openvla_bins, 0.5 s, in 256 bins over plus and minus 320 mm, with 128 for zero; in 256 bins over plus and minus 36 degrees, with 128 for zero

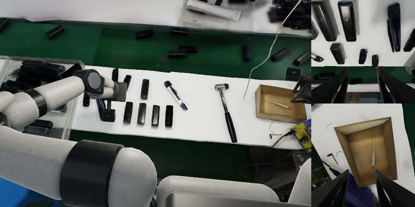R 534 -28 821, -18 35 92, 42 -82 39, 45. L -152 -37 840, 3 9 100, -100 -7 4, 47. Camera 878, 0 -45 -90

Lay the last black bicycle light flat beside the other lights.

done
